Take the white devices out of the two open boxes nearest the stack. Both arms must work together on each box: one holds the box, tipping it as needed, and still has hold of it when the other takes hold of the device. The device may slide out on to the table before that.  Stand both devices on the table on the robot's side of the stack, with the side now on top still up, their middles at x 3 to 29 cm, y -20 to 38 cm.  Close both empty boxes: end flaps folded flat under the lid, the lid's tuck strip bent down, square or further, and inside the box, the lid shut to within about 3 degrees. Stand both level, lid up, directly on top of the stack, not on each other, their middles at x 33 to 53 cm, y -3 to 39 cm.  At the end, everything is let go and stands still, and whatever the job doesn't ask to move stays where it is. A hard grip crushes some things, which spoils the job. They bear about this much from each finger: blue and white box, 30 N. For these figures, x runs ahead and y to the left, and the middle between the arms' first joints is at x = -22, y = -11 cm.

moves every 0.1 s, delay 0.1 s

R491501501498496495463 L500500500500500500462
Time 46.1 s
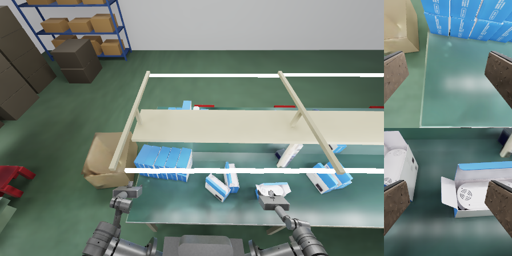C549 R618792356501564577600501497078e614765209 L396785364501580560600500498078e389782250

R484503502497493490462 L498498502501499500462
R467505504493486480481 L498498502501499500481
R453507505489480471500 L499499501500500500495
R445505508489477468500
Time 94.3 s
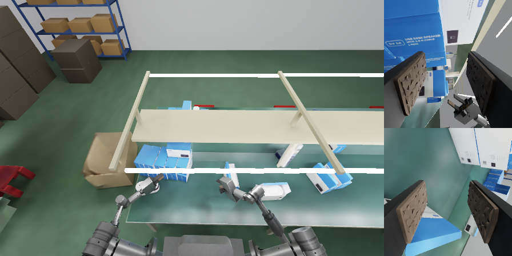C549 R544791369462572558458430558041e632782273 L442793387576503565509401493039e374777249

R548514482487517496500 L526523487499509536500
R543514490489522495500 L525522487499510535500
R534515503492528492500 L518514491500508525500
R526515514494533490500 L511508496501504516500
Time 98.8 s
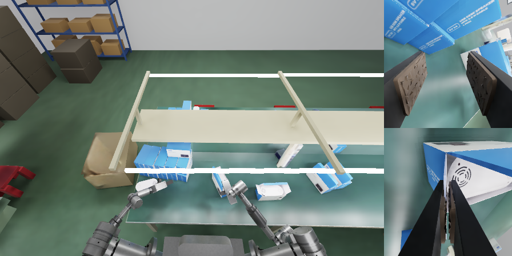C549 R556813365508591541463464586001e615784285 L454805380569549553563423490039e358771259

R459500484503473502500
R458501486502473502500
R456501487502472502500
R454499498502473502500
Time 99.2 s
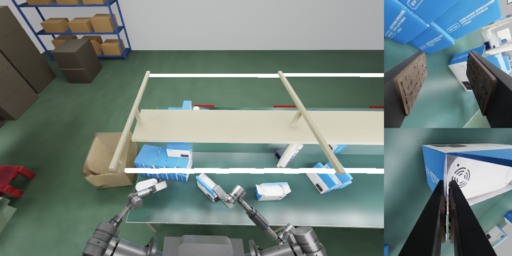C549 R538813360487589543433460562001e618784286 L454805380569549553563423490039e358771259

R453500508501475502500
R451500514501477502500
R451499518501478502500
R462502515501482503500
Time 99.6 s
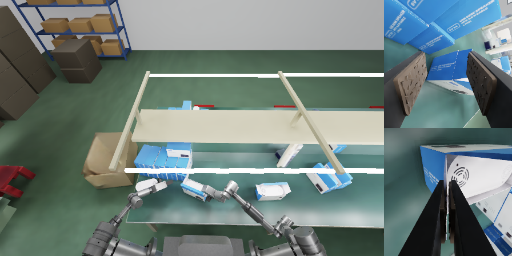C549 R517813363469588537415457532001e616781296 L454805380569549553563423490039e358771259

R475505511501486504500
R489507506501492504500
R498507502500498504500
R501504501
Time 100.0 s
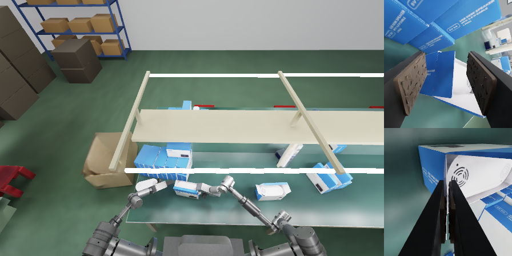C549 R508815368458585532414452515001e614779301 L454805380569549553563423490039e358771259

hold
hold
hold
L504502502
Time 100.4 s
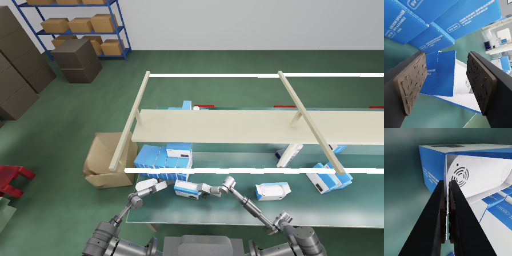C549 R508816368457585531415450516001e616780300 L454805380569549553563423490039e358771260

L507505505500501500500
L514509507500503500500
L519512508500504501500
L519513504
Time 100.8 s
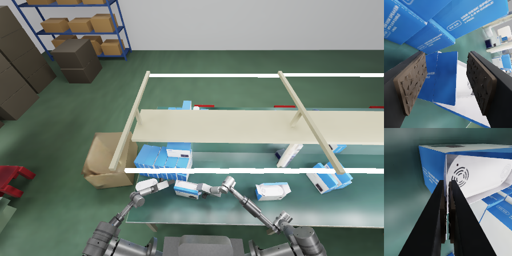C549 R508816368457585531415450516001e616780300 L458808382570550551563424488039e359773263

L517514499
L510511498
L503508499
L501504500
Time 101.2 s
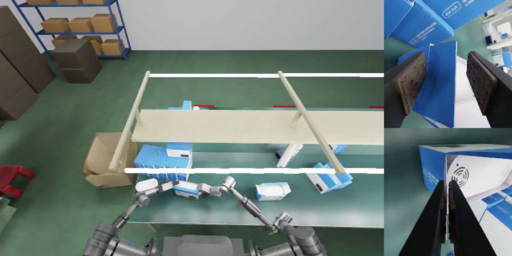C549 R508816368457585531415450516001e616780300 L464813382571550549563423486039e363775266

hold
hold
hold
L498503501500500500466
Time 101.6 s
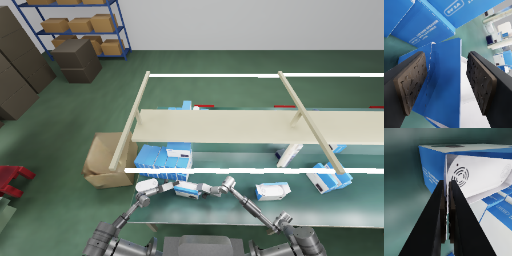C549 R508816368457585531415450516001e616780300 L465814382571550549563424486039e363775266

L496506501500500500466
L495507500499500499485
L496506500
L498504500
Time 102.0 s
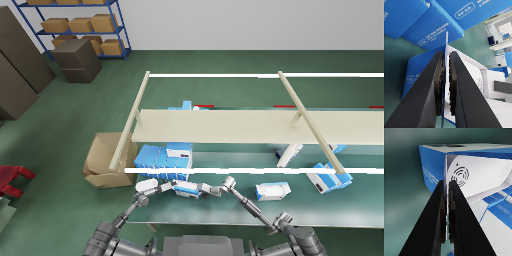C549 R508816368457585531415451516001e616780300 L461816383571550550563424487004e362774266

hold
hold
hold
L500500500500500500496
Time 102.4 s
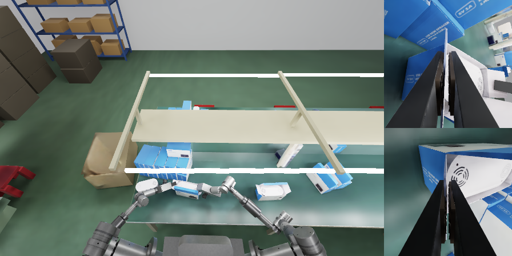C549 R508816368457585532415451516001e616780300 L461817383571550550563424486003e362774266

hold
hold
hold
hold
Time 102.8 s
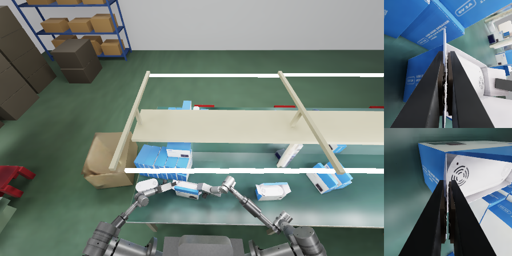C549 R508816368457585532415451517001e616780300 L461817382571550550564424485001e361774266

R501494498498499504500 L500495498497499499506
R502488496496499508500 L500490496494499497500
R504488493490500515500 L500490491486497494500
R506488490484500520500 L500490486479496491500
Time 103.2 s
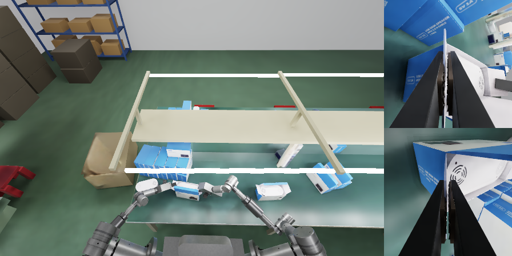C549 R509813367449582527420444519001e619780297 L461816380572553546562422494001e361774266

R507491489481502522500 L501493484477494489500
R507496489480504523500 L501497484476493490500
R506500489479506522500 L501501483475491489500
R506502489478507522500 L501503483475490489500
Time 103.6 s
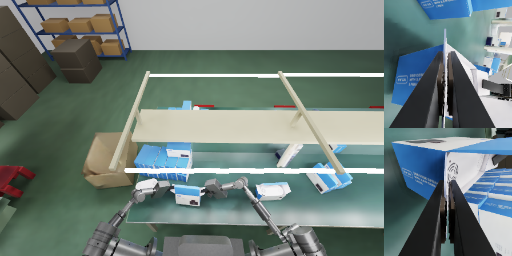C549 R511810362424564510443428539001e623782286 L462814373576556533549418529001e362775266

R505505489478508521500 L501508483475489490500
R505507489478510520500 L501511482476488491500
R505511490478512518500 L501513482476487491500
R504513490477513516500 L501514482476486491500
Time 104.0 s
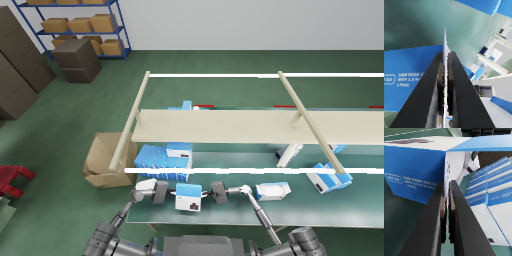C549 R513812358408539505475432569001e619785271 L462816366578556526528431567001e366776263

R503514490477514514500 L501516481476485493500
R504516491477515513500 L501518481476484494500
R503519491476515510500 L502520482476484495500
R503521492475515507500 L502521482476485496500
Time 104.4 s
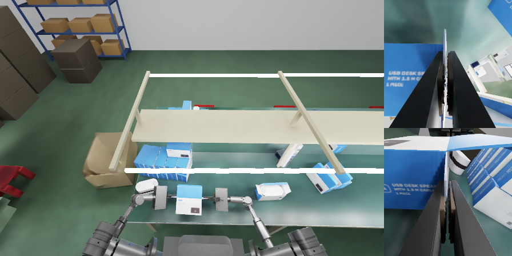C549 R515819354404522516505458591001e611786257 L463823359578558524501461592001e372778256

R502522495474511504500 L502522486474488498500
R501523498472507503500 L501522490472491499500
R501514505472504501500 L501513498472496500500
R500507510472502500500 L501505504472500500500
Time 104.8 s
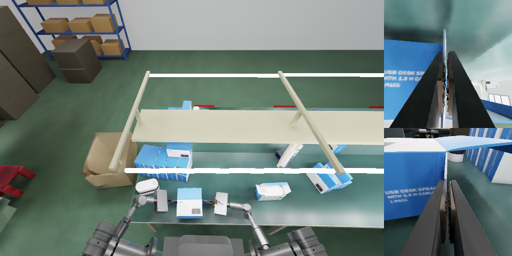C549 R515828352405523521522501598001e607785251 L463833352575565510483504599001e376780258

R500503510479500500500 L501501508479501500500
R500502507485499500500e507502520 L501499508485501500500
R500502506488500500500 L501500506488501500500
R501502505489500499500 L502499505490501500500
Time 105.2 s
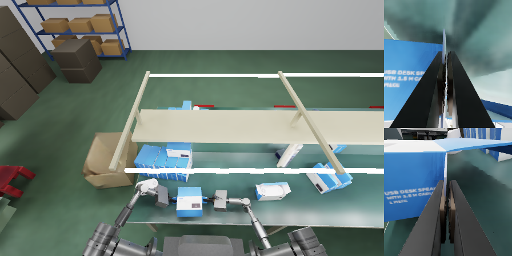C549 R515829356405527514523532592001e608786260 L463834354575565490482535592001e377781276

R500502505490499499500 L500500503491501500500
R500501505491499500500 L500500503491501500500
R500500501493500500500 L500498500493501500500
R500498498495500500500 L500497498496502500500
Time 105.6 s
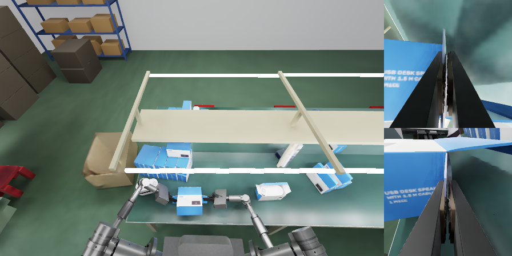C549 R515830357405529509522546586001e610786265 L463834355574564480481549585001e378781284

R501496495499500500500 L500496495
R501495493 L500494493502501499500
R500496489504500500500 L500495490505500499500
R500497487507499500500 L500497488507501500500
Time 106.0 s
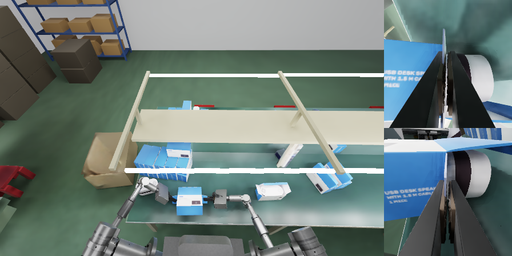C549 R515827356404528509522547586001e610786262 L463831354574563479482549585001e377781284

R501500485511500500500 L499500486511501500500
R501500483514500499500 L499502484515501500500
R501502482513500499500 L499504482514500500500
R500504482512500500500 L499505482513500500500
